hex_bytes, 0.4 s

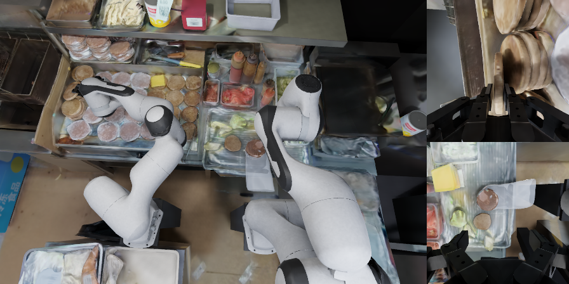R 257 855 354, -1 100 0, -5 0 -100, 85. L -694 1078 651, -91 32 25, 30 95 -11, 17. Camera 1313, 2 94 33, 100 -2 0

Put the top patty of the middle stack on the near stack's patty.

8008008008008008000037FF7FD7FF8067F2801CFE
